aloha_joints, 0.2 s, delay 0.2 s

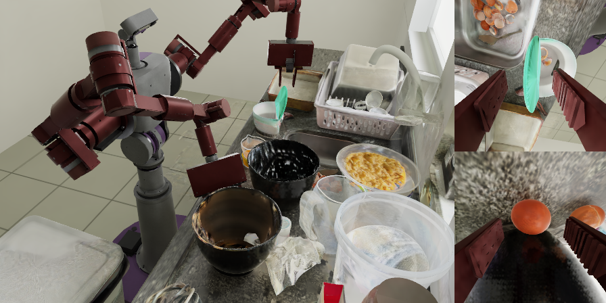R joints 38 80 -30 -108 95 80 -33, 429 -259 213, 42 -33 -85, 80 57 18, 59. L joints -54 57 30 -92 -133 93 24, 470 303 399, 0 -1 -100, -95 -30 1, 44. Camera 699 -1010 975, -28 78 -56, 94 34 0
[-0.936, 1.002, 0.528, -1.602, -2.329, 1.628, 0.424, 0.48, 0.666, 1.397, -0.516, -1.887, 1.651, 1.391, -0.584, 0.64]

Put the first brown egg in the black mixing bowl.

[-0.936, 1.002, 0.528, -1.602, -2.329, 1.628, 0.424, 0.48, 0.646, 1.391, -0.537, -1.883, 1.626, 1.370, -0.588, 0.63]
